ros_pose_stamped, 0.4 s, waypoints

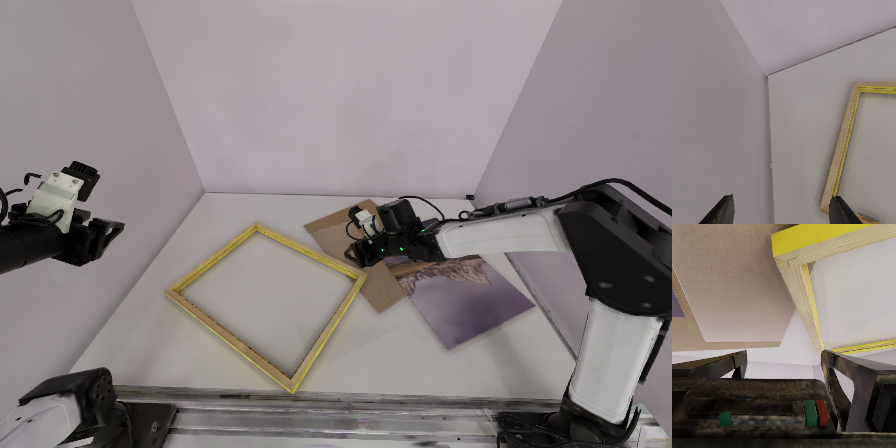R 381 -50 93, 50 56 -66, -68 72 9, 64. L 246 435 292, 89 7 -45, -11 -92 -36, 55. Camera -89 6 590, 76 0 -66, 2 -100 1
right_pose: {position: {x: 0.3810, y: -0.0500, z: 0.0933}, orientation: {x: -0.320, y: 0.853, z: 0.189, w: 0.367}}
right_gripper: {position: 0.0636}
left_pose: {position: {x: 0.2457, y: 0.4350, z: 0.2925}, orientation: {x: -0.839, y: 0.144, z: -0.509, w: 0.130}}
left_gripper: {position: 0.0554}

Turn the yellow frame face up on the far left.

right_pose: {position: {x: 0.4092, y: 0.0381, z: 0.0622}, orientation: {x: -0.452, y: 0.792, z: 0.209, w: 0.354}}
right_gripper: {position: 0.0569}
left_pose: {position: {x: 0.2452, y: 0.4321, z: 0.2980}, orientation: {x: -0.832, y: 0.156, z: -0.516, w: 0.131}}
left_gripper: {position: 0.0546}
